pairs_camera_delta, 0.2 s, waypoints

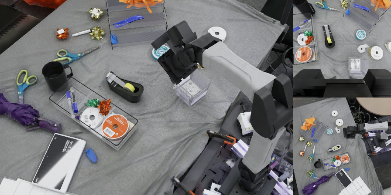R 106 -63 1144, -29 14 95, 73 -61 31, 39. Camera 1151, 0 -53 -85

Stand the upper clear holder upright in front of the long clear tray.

position x=+22 y=+6 z=+39 rotation rx=-6.8 ry=+7.4 rz=-3.1 grip=+1
